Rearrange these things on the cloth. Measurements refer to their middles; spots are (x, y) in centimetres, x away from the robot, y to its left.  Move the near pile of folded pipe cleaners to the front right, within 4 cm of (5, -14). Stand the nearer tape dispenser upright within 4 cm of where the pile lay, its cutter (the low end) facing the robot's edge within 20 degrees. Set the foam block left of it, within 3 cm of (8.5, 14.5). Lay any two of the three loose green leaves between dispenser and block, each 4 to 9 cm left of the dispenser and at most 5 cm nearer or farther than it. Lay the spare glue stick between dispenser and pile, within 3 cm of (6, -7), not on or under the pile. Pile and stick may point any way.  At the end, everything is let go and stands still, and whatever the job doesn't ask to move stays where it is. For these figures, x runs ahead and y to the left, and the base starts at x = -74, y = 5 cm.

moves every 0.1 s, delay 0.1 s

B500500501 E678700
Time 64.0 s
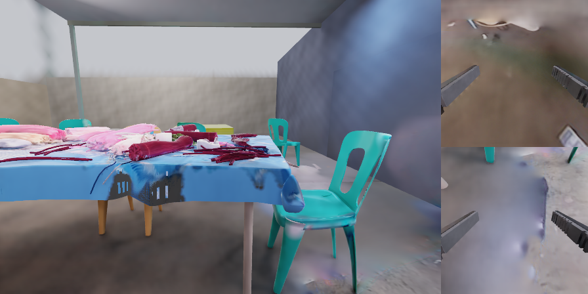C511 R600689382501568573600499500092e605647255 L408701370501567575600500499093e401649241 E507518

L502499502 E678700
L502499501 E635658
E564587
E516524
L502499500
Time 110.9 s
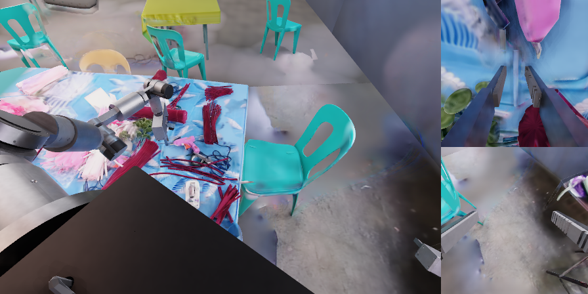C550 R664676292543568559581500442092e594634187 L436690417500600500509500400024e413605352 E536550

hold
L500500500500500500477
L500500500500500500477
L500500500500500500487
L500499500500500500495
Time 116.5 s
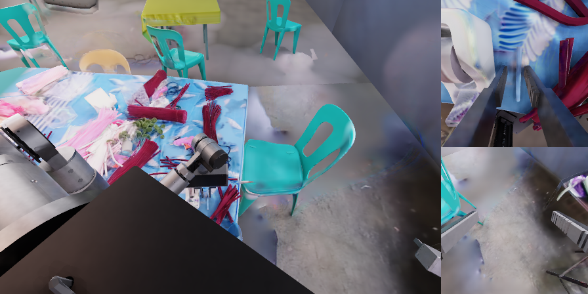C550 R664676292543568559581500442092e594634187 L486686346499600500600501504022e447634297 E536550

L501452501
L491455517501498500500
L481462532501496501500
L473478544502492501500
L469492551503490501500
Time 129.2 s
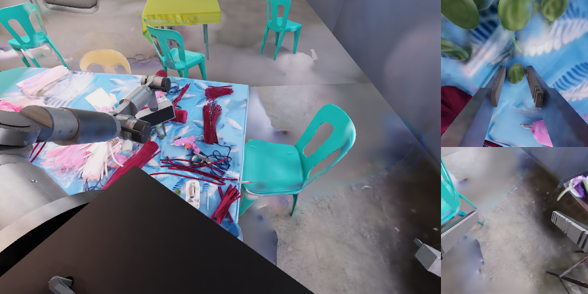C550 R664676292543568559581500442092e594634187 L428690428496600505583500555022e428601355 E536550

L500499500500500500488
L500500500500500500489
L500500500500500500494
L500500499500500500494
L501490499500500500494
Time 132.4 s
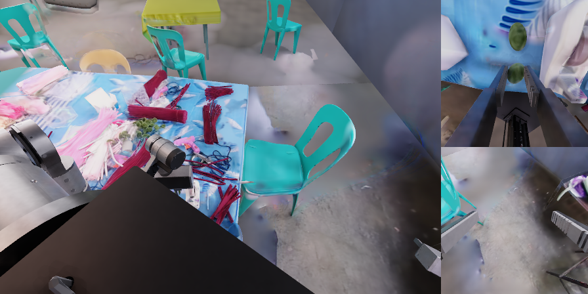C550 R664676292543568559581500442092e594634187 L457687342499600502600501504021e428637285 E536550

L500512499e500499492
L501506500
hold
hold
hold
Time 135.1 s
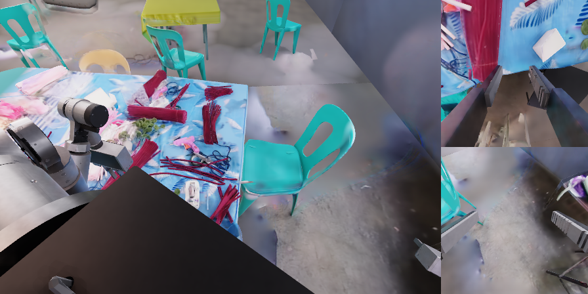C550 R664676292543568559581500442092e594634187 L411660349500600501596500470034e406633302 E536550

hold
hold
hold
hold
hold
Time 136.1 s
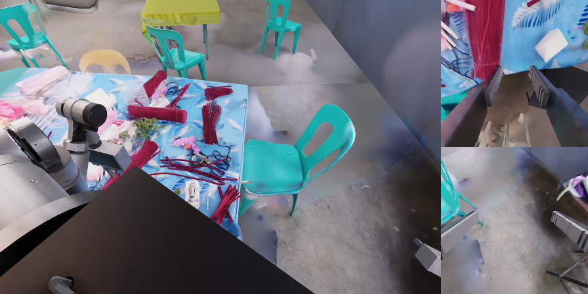C550 R664676292543568559581500442092e594634187 L411660348500600501596500470034e406632302 E536550

hold
hold
hold
hold
hold
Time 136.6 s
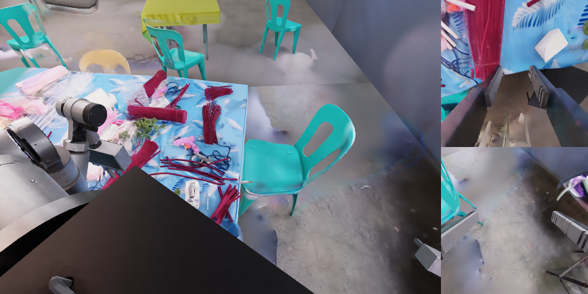C550 R664676292543568559581500442092e594634187 L411660348500600501596500470034e406632302 E536550

done
